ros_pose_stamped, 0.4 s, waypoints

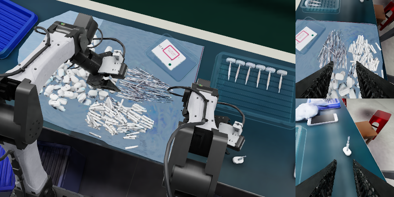R 306 -300 54, -20 -76 -62, -97 26 -1, 39. L 386 76 107, 0 -66 -75, -100 -3 2, 53. Camera 75 -115 890, 34 11 -93, 30 -95 0
right_pose: {position: {x: 0.3058, y: -0.2996, z: 0.0537}, orientation: {x: 0.547, y: -0.714, z: 0.269, w: 0.343}}
right_gripper: {position: 0.0386}
left_pose: {position: {x: 0.3859, y: 0.0760, z: 0.1068}, orientation: {x: 0.674, y: -0.648, z: 0.247, w: 0.255}}
left_gripper: {position: 0.0528}

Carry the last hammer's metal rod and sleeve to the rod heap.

right_pose: {position: {x: 0.3010, y: -0.3099, z: 0.0546}, orientation: {x: 0.546, y: -0.699, z: 0.278, w: 0.369}}
right_gripper: {position: 0.0400}
left_pose: {position: {x: 0.3794, y: 0.0838, z: 0.1220}, orientation: {x: 0.677, y: -0.654, z: 0.237, w: 0.239}}
left_gripper: {position: 0.0538}
